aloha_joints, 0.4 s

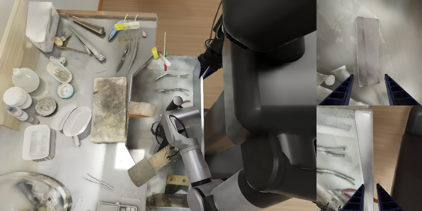R joints 52 -23 -3 -116 -68 48 -41, 48 -243 -188, 34 34 -88, -94 2 -35, 21. L joints -24 21 -62 -104 8 89 -52, 239 58 -205, 25 9 -96, 92 -33 21, 50. Camera 238 252 780, 2 -33 -94, -100 -5 0
[-0.411, 0.372, -1.085, -1.818, 0.132, 1.555, -0.907, 0.49, 0.909, -0.403, -0.058, -2.033, -1.185, 0.838, -0.708, 0.20]

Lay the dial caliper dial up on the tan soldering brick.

[-0.336, 0.401, -1.025, -1.978, 0.149, 1.630, -1.015, 0.50, 0.916, -0.406, -0.056, -2.028, -1.182, 0.841, -0.711, 0.18]
